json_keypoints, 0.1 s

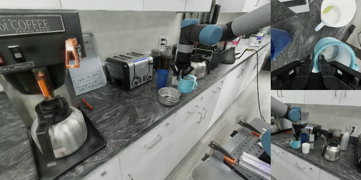R 513 56 108, 1 0 -100, -87 -50 -1, 9. Camera 47 639 425, 75 -44 -49, -52 -85 -2
{"arm": {"points": [511.3, 55.9, 227.9, 524.9, 63.7, 108.1, 500.1, 49.3, 107.7]}}

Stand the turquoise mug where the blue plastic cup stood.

{"arm": {"points": [510.5, 56.1, 212.7, 519.7, 61.7, 92.8, 502.4, 51.6, 92.7]}}
